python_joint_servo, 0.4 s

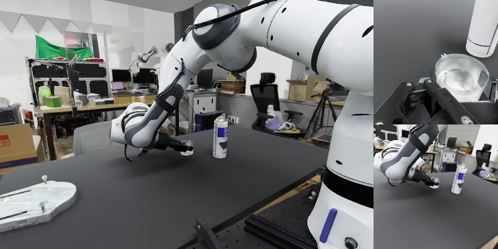R joints 6 67 25 -78 -76 78 -31, 609 15 44, -4 -94 -34, -100 5 0, 58. Camera -125 439 358, 84 -48 -24, -49 -87 0
arm.servo_j([0.097, 1.167, 0.434, -1.354, -1.330, 1.366, -0.535])
arm.gripper.move(0.058)

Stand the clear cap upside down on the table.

arm.servo_j([0.094, 1.157, 0.431, -1.375, -1.332, 1.373, -0.530])
arm.gripper.move(0.019)
